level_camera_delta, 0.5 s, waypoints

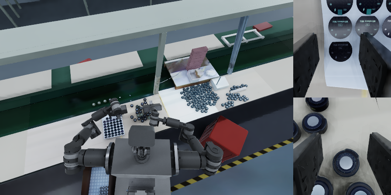R 50 1234 667, -10 75 66, 99 0 15, 37. L -229 1233 549, -1 100 5, -97 0 -24, 33. Camera 1278, 1 86 52, 100 -1 0

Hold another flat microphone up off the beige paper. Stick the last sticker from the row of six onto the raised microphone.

R501522501507500501499 L496519502499499500499
